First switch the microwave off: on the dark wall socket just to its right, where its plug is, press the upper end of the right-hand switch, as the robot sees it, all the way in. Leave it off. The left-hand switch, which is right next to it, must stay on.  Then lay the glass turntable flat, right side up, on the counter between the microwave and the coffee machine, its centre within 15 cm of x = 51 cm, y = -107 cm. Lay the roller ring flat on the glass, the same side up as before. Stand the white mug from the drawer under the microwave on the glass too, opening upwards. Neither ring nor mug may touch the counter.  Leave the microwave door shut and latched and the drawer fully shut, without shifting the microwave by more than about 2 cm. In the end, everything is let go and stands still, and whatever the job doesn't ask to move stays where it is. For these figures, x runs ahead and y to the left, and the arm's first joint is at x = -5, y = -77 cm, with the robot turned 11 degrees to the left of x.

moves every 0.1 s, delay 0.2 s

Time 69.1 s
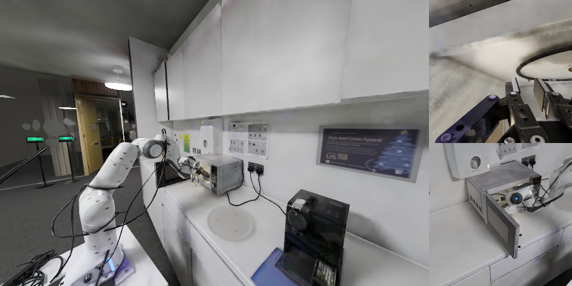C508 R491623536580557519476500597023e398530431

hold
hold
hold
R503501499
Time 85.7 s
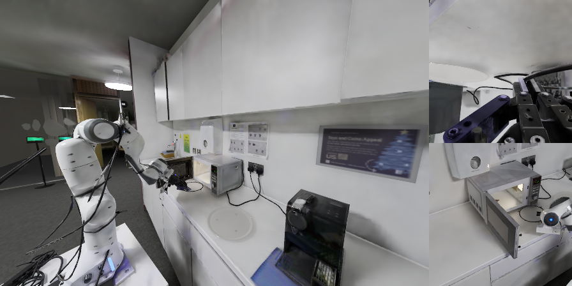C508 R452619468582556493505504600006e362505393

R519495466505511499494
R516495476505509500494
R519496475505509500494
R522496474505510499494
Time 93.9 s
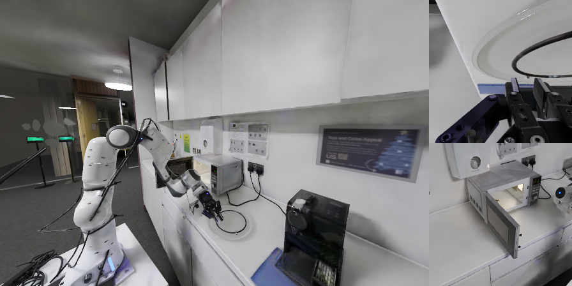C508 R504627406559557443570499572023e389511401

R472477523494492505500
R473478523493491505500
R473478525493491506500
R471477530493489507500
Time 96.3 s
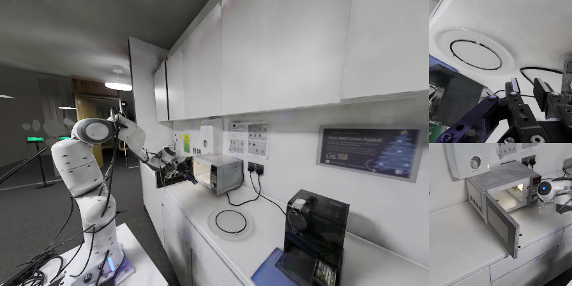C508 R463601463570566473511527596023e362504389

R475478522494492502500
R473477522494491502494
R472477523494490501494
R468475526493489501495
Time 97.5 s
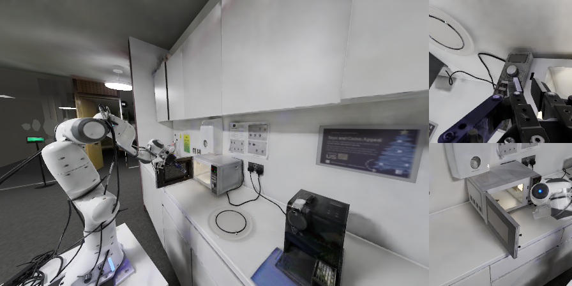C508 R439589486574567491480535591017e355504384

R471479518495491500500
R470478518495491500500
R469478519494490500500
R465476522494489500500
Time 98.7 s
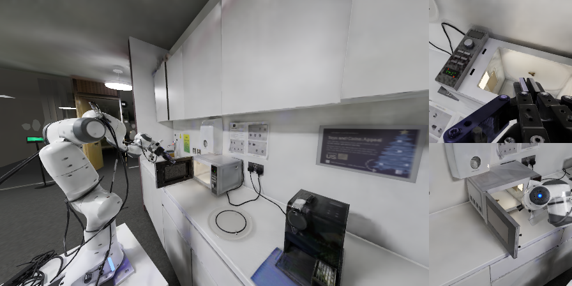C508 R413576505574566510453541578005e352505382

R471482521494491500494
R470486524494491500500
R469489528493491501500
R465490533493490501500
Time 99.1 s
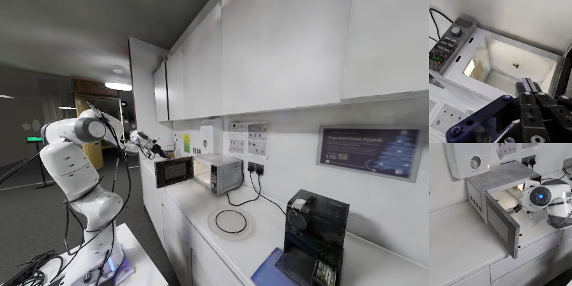C508 R405571511573566517445542572000e352505382

R471492527493492501500
R472495529493492501500
R471497532493492502500
R468498537493491502500
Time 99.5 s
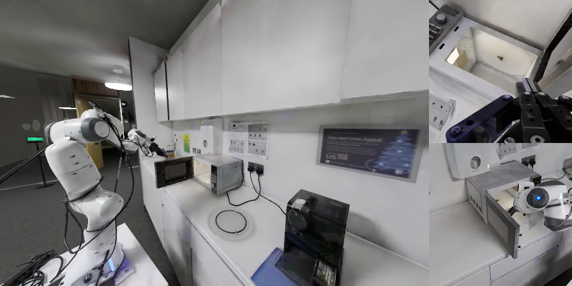C508 R396569519571566523438544565000e352505385

R473499531493493502500
R474506531493493502500
R474513531493492502500
R473517532493492501500
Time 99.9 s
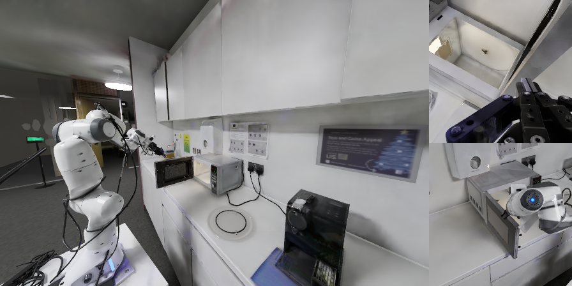C508 R387569528568568528432545557000e354505392

R479513525495494501500
R487516519496496500500
R495516513497497499500
R498516510
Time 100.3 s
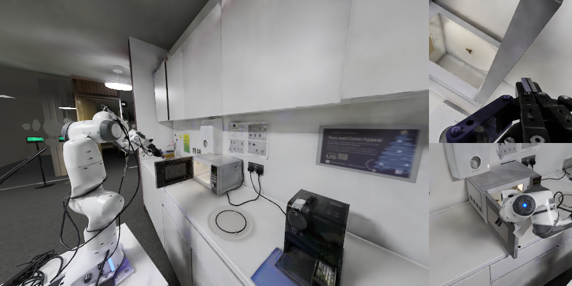C508 R381575535565571529427546551000e356506399

R498515509
R498513507
R498511506
R498509505
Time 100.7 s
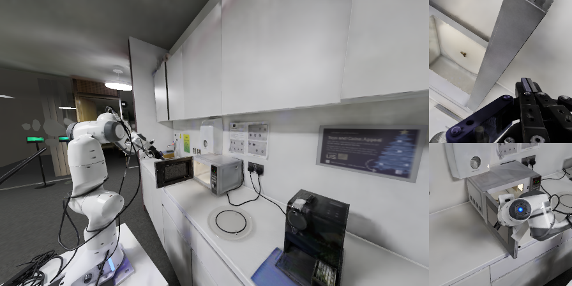C508 R380581536564572527426547549000e357506402

R498508504
R498508504
R498508504
R498506504
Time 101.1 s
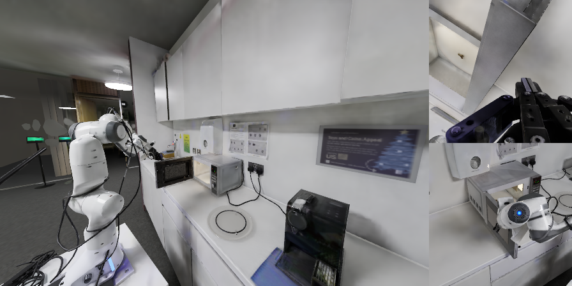C508 R380584537564572527426547548000e357507404

R498503504
R498500504
R498498504
R498498504
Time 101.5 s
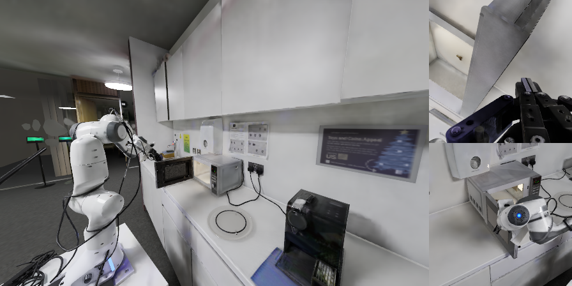C508 R380586537564572527426547548000e357507405

R498499503
R499499502
hold
hold
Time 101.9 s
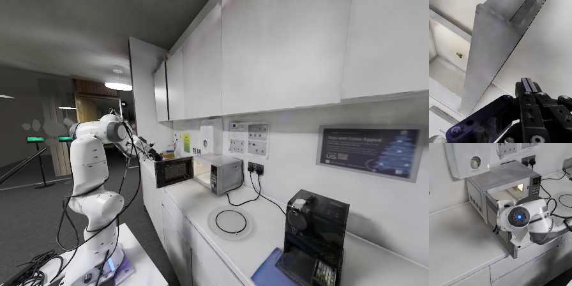C508 R380586537565571528427548548000e357507405

hold
hold
hold
hold
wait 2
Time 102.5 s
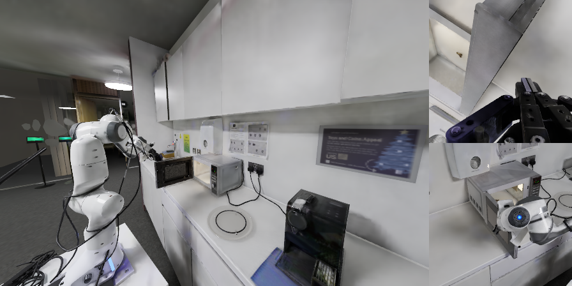C508 R380586537565571529427548548000e357507405

hold
R509500490
R519500478
R524500472
R530498462499499499500
R532496456498497498500
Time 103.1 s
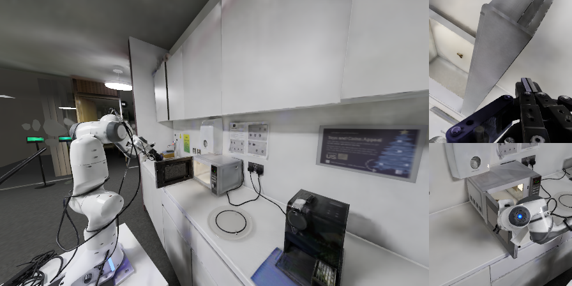C508 R382586536565571529427547549000e357507404

R530496456497497498500
R532497455496496497500
R535498454495496496500
R533498458495496496500
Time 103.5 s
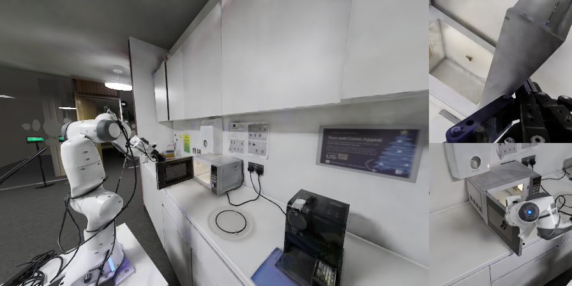C508 R390586529566570529427549548000e356505396

R537498459495496495500
R540497461495496495500
R537497465495496495500
R540497467495496495500
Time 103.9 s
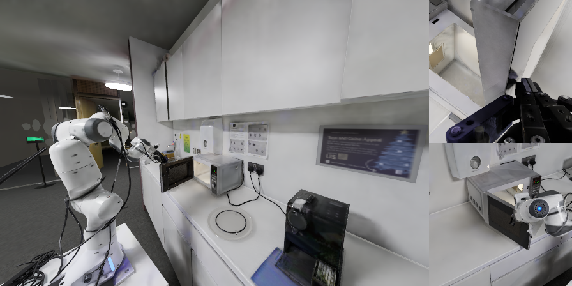C508 R399586520567568528428553544000e354505388

R543497469495496495500
R539497472495496495500
R542497474495496495500
R544496476495495495500
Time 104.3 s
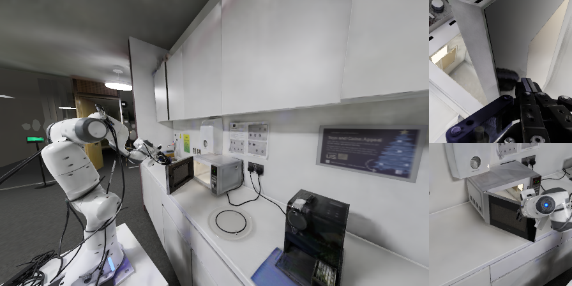C508 R411586513570566528429558540000e353505384

R541496479495495495500
R544496482495496495500
R546496484495496495500
R542497487495496496500
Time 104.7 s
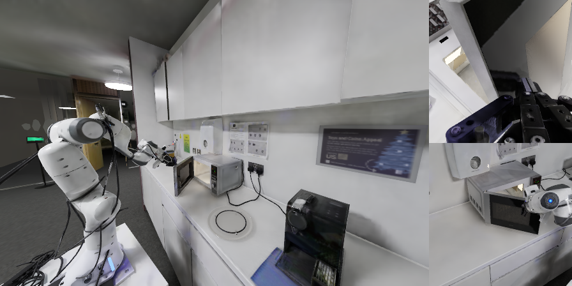C508 R423586508572564527431563535000e354505382

R544498490495496496500
R547499494494495495500
R544500497495496496500
R547499503495496496500
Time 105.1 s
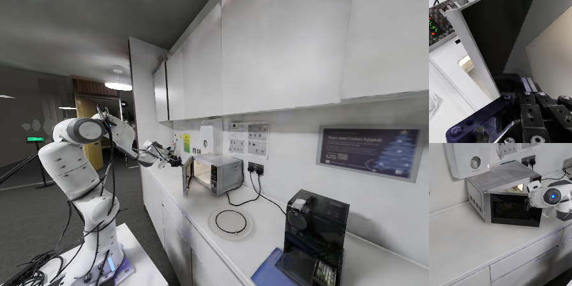C508 R435586504574561527433568530000e355504383

R550498507494496495500
R546497510495496495500
R549498513495496495500
R551498516494496495500
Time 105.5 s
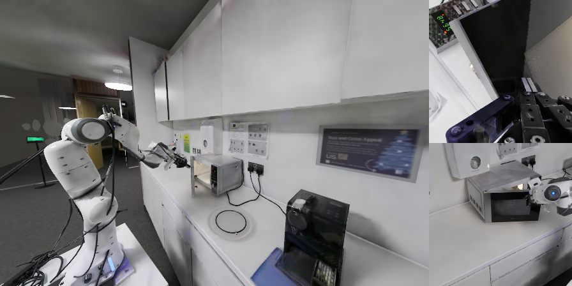C508 R447586504576559527435572525000e358504386

R545497515495496496500
R544497517495496496500
R542497518495496496500
R537497518496497496500
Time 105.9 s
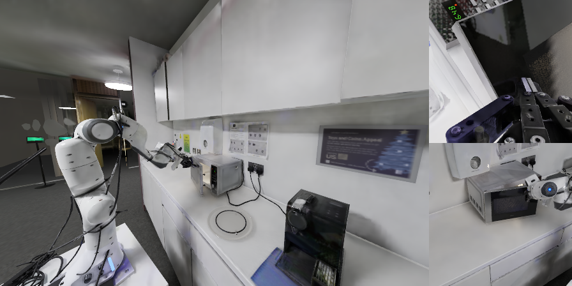C508 R457586506578557527438576521000e363505392

R533497518497497497500
R529497517497498497500
R526496516498498497500
R520496512498498498500
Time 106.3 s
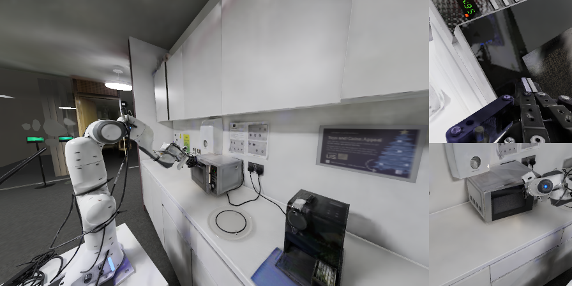C508 R467586510579555527440578517000e369506398

R520495512498498498500
R522495513498498498500
R523495514
R522495513
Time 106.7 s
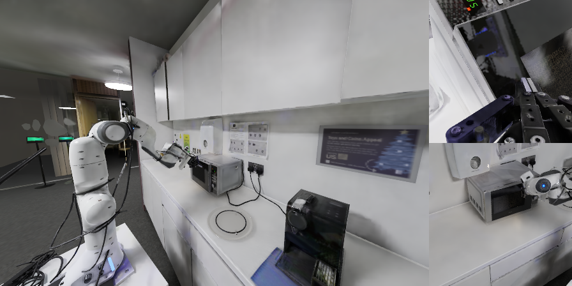C508 R470587512579555527440579515000e371506400

R523495514
R524495514
R524495515
R524494515
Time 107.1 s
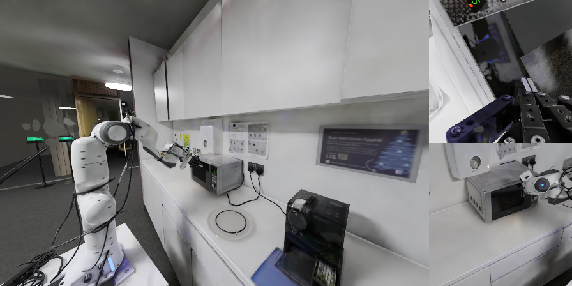C508 R472587513579555527441579514000e372507402

R521495513
R500500500500500500500
hold
hold
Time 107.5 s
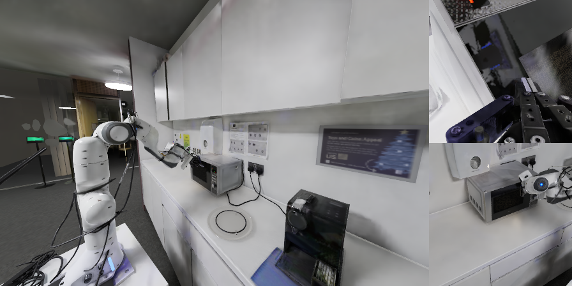C508 R473587514579555527440579514000e373507403

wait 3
R487499494
R473499489
R465499485
R455499483500501498514
R451499482499503497511
R451500482498504496509
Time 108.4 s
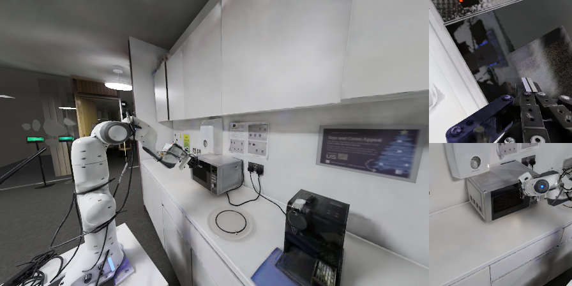C508 R469588514578556528439578513000e372507402

R451503486497505494527
R452506490497506493526
R453509493496506492526
R466507494497505494520
